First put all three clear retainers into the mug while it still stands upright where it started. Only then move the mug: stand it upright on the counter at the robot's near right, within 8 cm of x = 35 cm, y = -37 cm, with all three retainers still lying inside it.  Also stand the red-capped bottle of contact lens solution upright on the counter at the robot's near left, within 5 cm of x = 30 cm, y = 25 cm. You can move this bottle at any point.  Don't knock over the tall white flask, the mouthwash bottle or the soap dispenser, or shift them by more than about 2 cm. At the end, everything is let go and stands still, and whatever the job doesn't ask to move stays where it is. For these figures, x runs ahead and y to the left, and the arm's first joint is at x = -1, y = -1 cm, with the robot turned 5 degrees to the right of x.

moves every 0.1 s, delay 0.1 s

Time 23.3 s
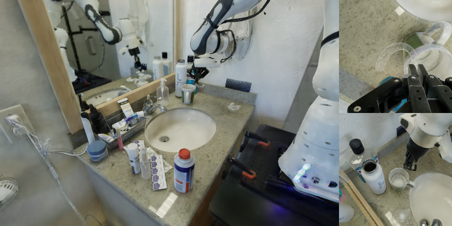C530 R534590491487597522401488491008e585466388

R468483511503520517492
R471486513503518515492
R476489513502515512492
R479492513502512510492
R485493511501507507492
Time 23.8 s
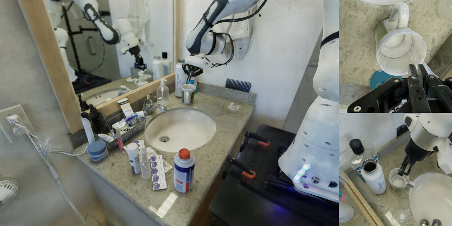C530 R525587494476592531405471513008e584466388

R488493509501503505492
R491493507500501503492
R493492507
R493492506
R493492506
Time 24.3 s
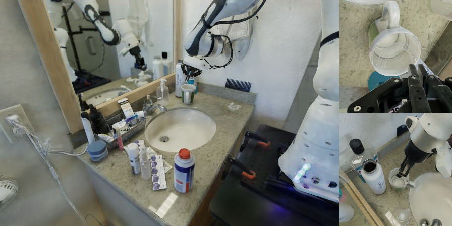C530 R523586495475591532406468516008e583467389

R495494505
R497497503
hold
hold
hold
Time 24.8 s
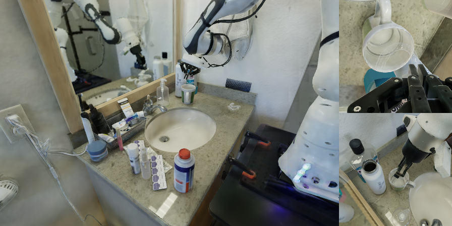C530 R521585497473591533407467516008e583467389

hold
hold
hold
hold
hold
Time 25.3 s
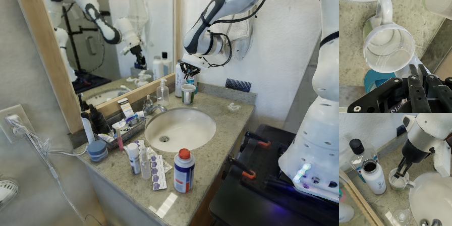C530 R522585497473591532407467516008e583468390

R500506500
R500513501
R500522501
R500528502
R500531504
R499532506
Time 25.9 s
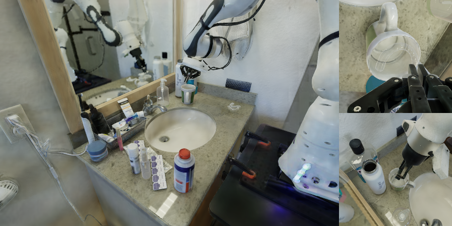C530 R522592496474592530407468516008e582470392

R498531506
R498530506503501501492
R498525506503501501492
R498522506
R499513506
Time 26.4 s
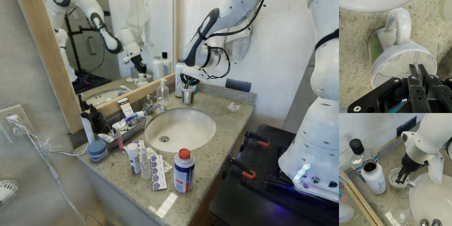C530 R522602496474592530407468516008e580474397

R499507505
R499501505
R499499504
R499498504
R499499503
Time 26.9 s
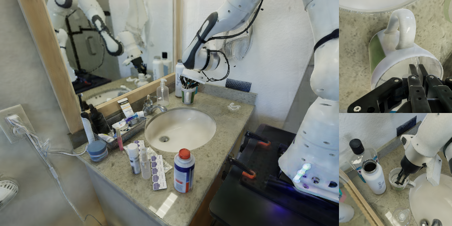C530 R522604496474592530407468516008e580476399

R500500502
hold
hold
hold
hold
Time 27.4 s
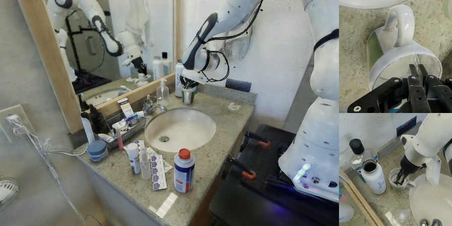C530 R521605497473591532407467516008e579477399

hold
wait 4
R501499499500500500514
R501498499500500500509
R500498499500500500509
R500497499
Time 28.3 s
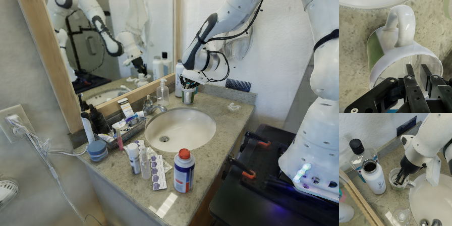C530 R522605497473591532407467516016e580477399

R503488496
R506478494
R513459489
R519442484
R542452475497505494500
